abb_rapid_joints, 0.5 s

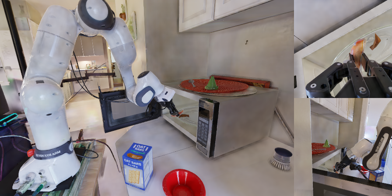R joints 32 24 -8 -139 5 203 35, 589 245 159, 61 21 -77, 11 93 34, 20. Camera 301 -510 491, 13 95 -27, 99 -15 -4
MoveAbsJ [32.2,23.8,-7.9,-138.8,5.1,202.6,35.5], vmax, fine, tool0;
g_MoveTo 20.4;

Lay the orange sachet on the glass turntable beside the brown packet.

MoveAbsJ [29.3,43.9,-6.6,-116.2,5.1,205.8,36.9], vmax, fine, tool0;
g_MoveTo 0.0;
